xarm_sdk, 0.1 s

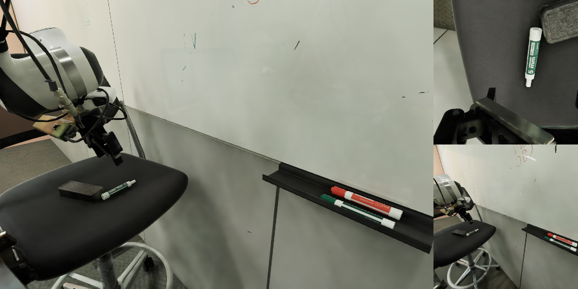R 493 241 -2, 27 0 -96, 0 100 0, 89. Camera 163 -375 301, 75 54 -38, 58 -81 -1
arm.set_servo_cartesian([493.2, 240.6, -2.4, -179.8, 15.7, 179.8])
arm.set_gripper_position(850)

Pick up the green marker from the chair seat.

arm.set_servo_cartesian([503.8, 253.2, -14.3, -180.1, 16.5, 179.7])
